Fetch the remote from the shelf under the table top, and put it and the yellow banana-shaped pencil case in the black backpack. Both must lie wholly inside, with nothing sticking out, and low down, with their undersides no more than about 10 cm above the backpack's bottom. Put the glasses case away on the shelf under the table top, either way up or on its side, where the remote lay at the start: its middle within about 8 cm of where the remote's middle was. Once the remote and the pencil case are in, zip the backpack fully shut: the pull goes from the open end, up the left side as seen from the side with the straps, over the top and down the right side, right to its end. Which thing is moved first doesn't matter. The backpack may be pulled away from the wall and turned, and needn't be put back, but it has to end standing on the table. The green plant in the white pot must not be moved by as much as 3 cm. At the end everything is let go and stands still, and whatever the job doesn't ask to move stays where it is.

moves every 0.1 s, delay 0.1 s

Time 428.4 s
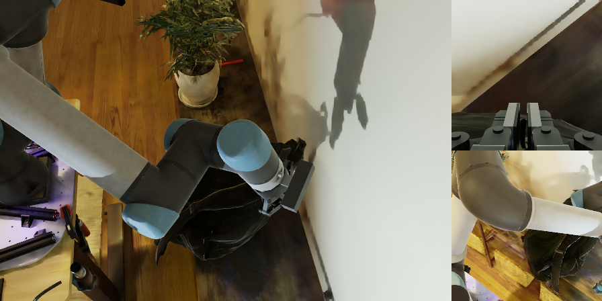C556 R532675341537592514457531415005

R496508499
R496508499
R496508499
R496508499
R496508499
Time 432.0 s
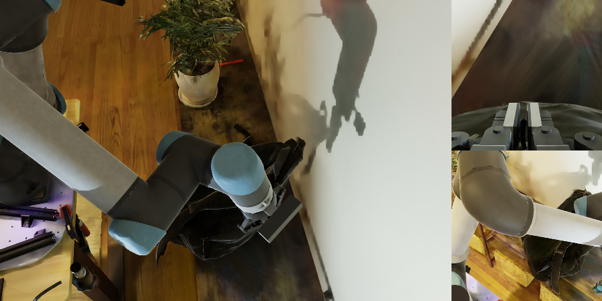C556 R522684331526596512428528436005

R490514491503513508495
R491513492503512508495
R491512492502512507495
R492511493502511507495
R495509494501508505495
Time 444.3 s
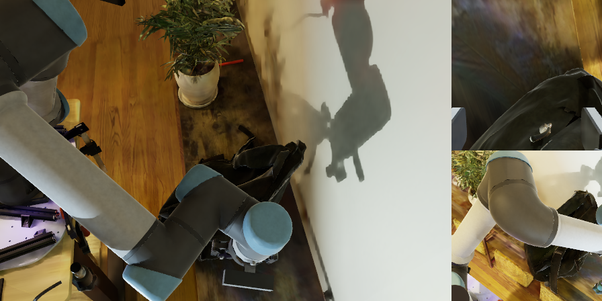C556 R506698314487598515401486509068

hold
hold
hold
hold
hold
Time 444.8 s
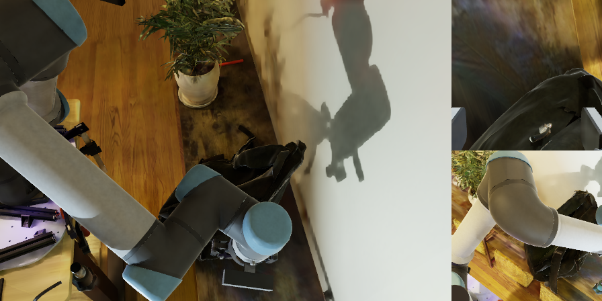C556 R506698315487598515401486509068

hold
hold
hold
hold
hold
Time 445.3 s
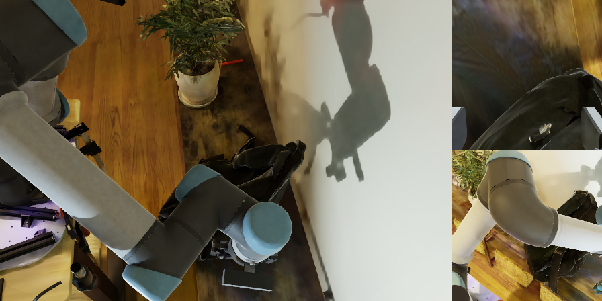C556 R506698315487598515401486509068

done
